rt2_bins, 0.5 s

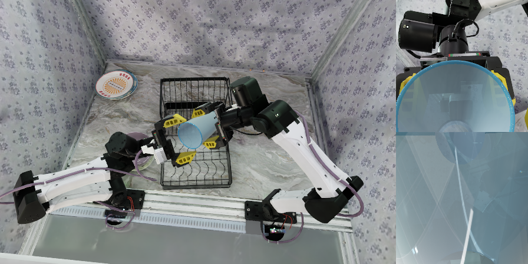R 155 -5 346, -3 84 -55, -67 -42 -61, 76. L 115 29 359, 18 -93 33, -67 -36 -65, 92. Camera -195 -22 947, 49 3 -87, 9 -100 1

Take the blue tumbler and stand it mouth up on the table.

0 128 128 127 127 129 128 82 130 123 128 129 129 128 0
